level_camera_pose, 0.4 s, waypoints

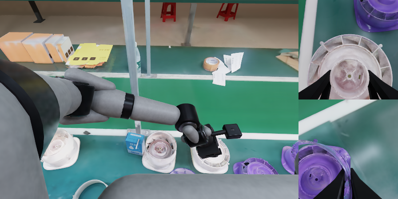R 672 510 210, 35 85 39, 85 -11 -51, 8. L 237 521 247, 57 82 2, 1 2 -100, 49. Base. Camera 614, 0 72 69, 100 0 0
R668628302535585539585489449008 L559630312557582502501502400049 B500500500

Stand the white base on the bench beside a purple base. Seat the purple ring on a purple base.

R668628302535586539585489448000 L560638310558582501501501400008
